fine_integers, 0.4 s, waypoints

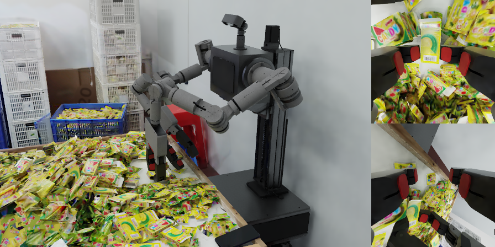R 318 93 73, -40 62 -68, -37 57 73, 106. L 485 123 27, -3 -16 -99, 1 99 -16, 25. Camera 903 1675 883, -32 -88 -34, -94 34 0
31834,9254,7272,7633,-25797,-11269,10600,48493,12277,2660,-119,-31052,2517,2492

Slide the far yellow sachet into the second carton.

32132,8697,6278,7456,-25871,-11230,10568,48518,12252,2683,-132,-31057,2520,1508
